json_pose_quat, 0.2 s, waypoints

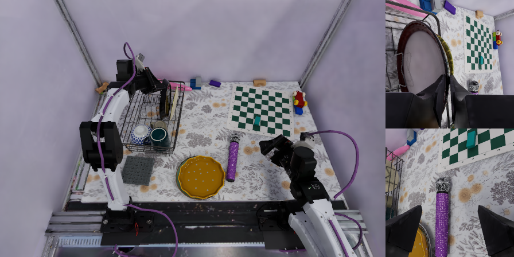R 247 -260 158, 94 7 -34, -16 -79 -59, 86. L 523 186 228, 68 -58 -44, -18 -71 68, 7. Camera -185 50 917, 57 0 -82, -1 -100 0
{"right": {"position": [0.247, -0.260, 0.158], "rotation": [0.209, -0.783, 0.243, -0.533], "gripper": 0.086}, "left": {"position": [0.523, 0.186, 0.228], "rotation": [0.373, 0.846, 0.061, 0.377], "gripper": 0.007}}

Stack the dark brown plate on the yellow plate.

{"left": {"position": [0.522, 0.183, 0.272], "rotation": [0.391, 0.828, 0.052, 0.397], "gripper": 0.000}}
